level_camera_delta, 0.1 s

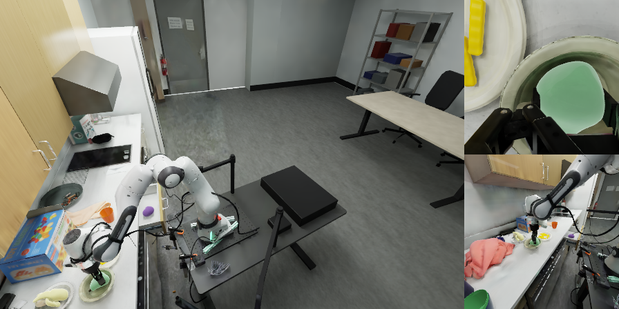R -649 1144 560, 0 100 0, 75 0 -66, 58. Camera 1377, 0 58 82, 100 0 0

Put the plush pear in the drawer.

R502468509500500500460
